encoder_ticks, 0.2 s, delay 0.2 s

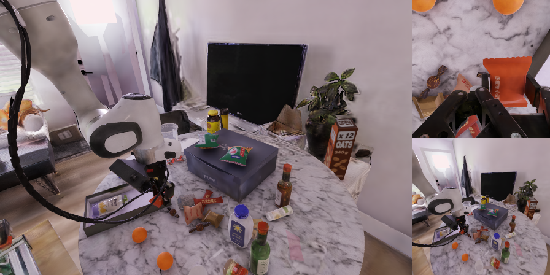R joints 26 12 -20 -154 19 166 -12, 409 20 112, 1 1 -100, 1 100 1, 46. Camera 150 -427 588, 66 59 -47, 64 -76 -6
2344,2183,1824,298,2262,3940,1915,46

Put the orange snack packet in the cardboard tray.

2520,2278,1854,377,2316,3940,2334,6
